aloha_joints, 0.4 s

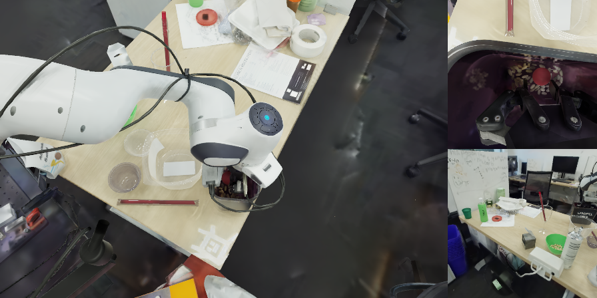R joints -37 63 -4 -62 8 116 3, 576 -451 70, -7 15 -99, 74 67 5, 45. Camera 331 -630 845, 34 30 -89, 67 -75 1
[-0.647, 1.102, -0.063, -1.079, 0.139, 2.019, 0.055, 0.50]

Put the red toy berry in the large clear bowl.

[-0.631, 1.029, -0.054, -1.281, 0.172, 2.234, 0.134, 0.66]
